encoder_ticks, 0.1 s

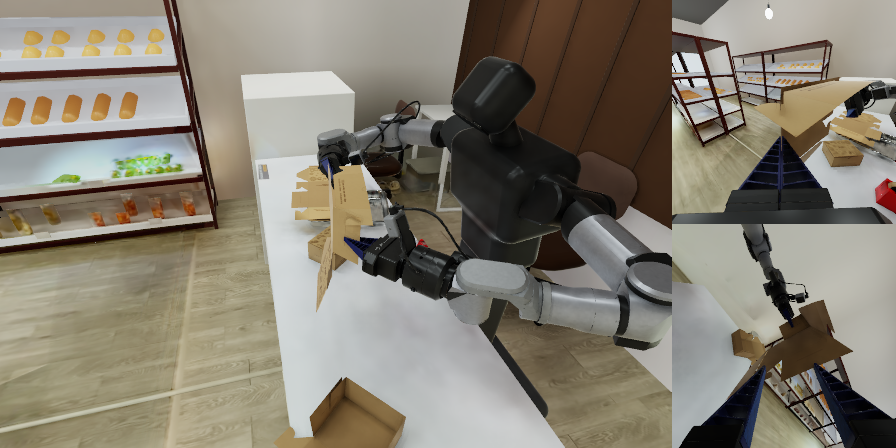R joints -47 -71 37 -79 9 -70 -69, 429 -135 381, 5 100 3, 44 -5 89, 70. L joints -26 88 -22 -114 8 -18 14, 477 148 406, 61 -79 0, -79 -61 0, 2. Camera 658 762 879, -20 -80 -56, -97 24 1
1510,1243,2471,1155,2154,1254,1262,70,1756,3046,1797,749,2134,1849,2208,2

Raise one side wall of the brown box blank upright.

1503,1295,2543,1237,2155,1248,1362,70,1756,3046,1797,749,2134,1849,2208,0
